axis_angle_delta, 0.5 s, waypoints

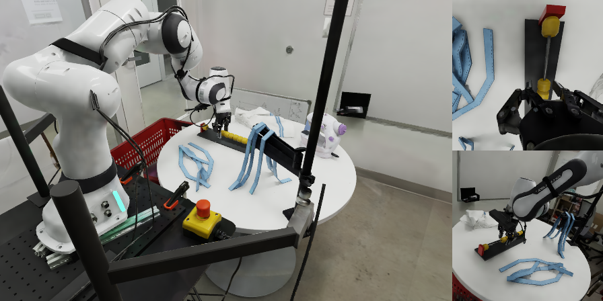R 720 76 42, 11 1 -99, 99 -4 11, 56. Camera -259 -560 687, 71 45 -54, 53 -85 0

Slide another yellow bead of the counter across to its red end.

position: -0.1 0.0 0.2; rotation: -0.69 0.73 0.02 0.1; gripper: 5.6
